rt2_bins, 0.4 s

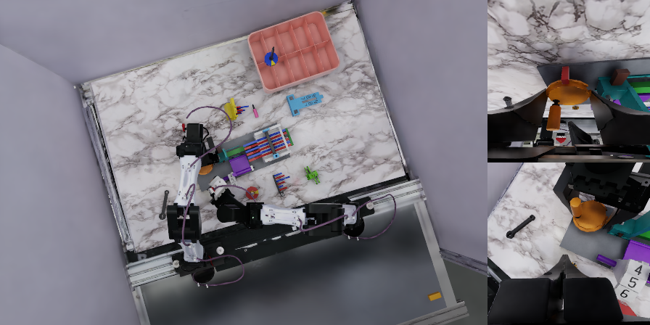R 227 178 67, 69 53 -49, 50 -84 -20, 0. L 343 184 30, 3 0 -100, 0 -100 0, 82. Camera 228 49 1462, 5 -1 -100, -29 -96 0

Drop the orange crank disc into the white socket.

0 128 128 128 128 128 128 255 128 127 127 128 127 84 137
